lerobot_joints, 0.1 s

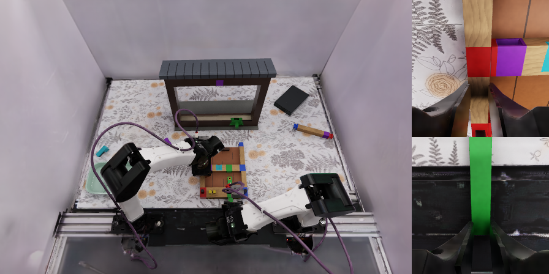R joints 100 93 52 -54 28 102, 7 -52 27, 48 1 -88, -1 -100 -2, 18. L joints -53 99 61 -41 -11 -51, 195 58 27, 26 -3 -97, -1 -100 3, 20. Camera -179 23 949, 51 2 -86, 0 -100 -2
{"right_j1.pos": 100.2, "right_j2.pos": 93.0, "right_j3.pos": 52.4, "right_j4.pos": -53.9, "right_j5.pos": 28.5, "right_j6.pos": 102.3, "right_grip.pos": 19, "left_j1.pos": -53.0, "left_j2.pos": 98.9, "left_j3.pos": 60.8, "left_j4.pos": -41.0, "left_j5.pos": -11.0, "left_j6.pos": -51.2, "left_grip.pos": 21}

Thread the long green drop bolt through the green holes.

{"right_j1.pos": 97.9, "right_j2.pos": 92.7, "right_j3.pos": 52.2, "right_j4.pos": -53.2, "right_j5.pos": 29.6, "right_j6.pos": 99.3, "right_grip.pos": 0, "left_j1.pos": -52.6, "left_j2.pos": 99.3, "left_j3.pos": 59.9, "left_j4.pos": -42.2, "left_j5.pos": -11.6, "left_j6.pos": -50.2, "left_grip.pos": 0}
